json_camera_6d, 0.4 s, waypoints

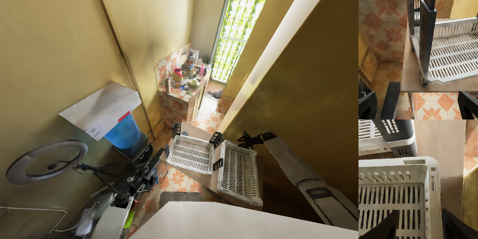R 512 203 861, -64 33 70, 35 -69 64, 49. L -188 320 672, 43 -35 83, 87 40 -28, 89. Base. Camera 993, 2 -60 -80
{"right": {"position": [0.512, 0.203, 0.861], "rotation": [-0.688, -0.650, -0.323, 0.349, -0.686, 0.639], "gripper": 0.049}, "left": {"position": [-0.188, 0.320, 0.672], "rotation": [0.238, -0.844, -0.480, 0.871, 0.404, -0.279], "gripper": 0.089}, "base": [0.000, 0.000, 0.000]}

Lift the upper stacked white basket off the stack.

{"right": {"position": [0.512, 0.203, 0.861], "rotation": [-0.688, -0.650, -0.323, 0.349, -0.686, 0.639], "gripper": 0.049}, "left": {"position": [-0.189, 0.321, 0.672], "rotation": [0.238, -0.844, -0.480, 0.871, 0.404, -0.279], "gripper": 0.089}, "base": [0.013, -0.001, 0.018]}
